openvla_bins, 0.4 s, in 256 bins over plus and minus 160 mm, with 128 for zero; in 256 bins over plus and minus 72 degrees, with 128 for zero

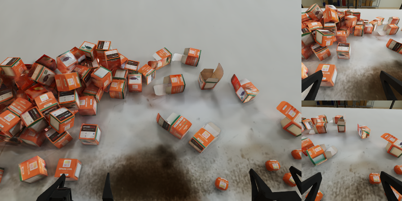R 297 176 453, -6 -58 81, 100 -4 4, 99. L -149 180 427, -3 -59 80, 100 -1 3, 99. Camera 579, 4 -53 -84

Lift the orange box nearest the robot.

105 106 142 117 116 87 226 128 128 128 128 128 128 252
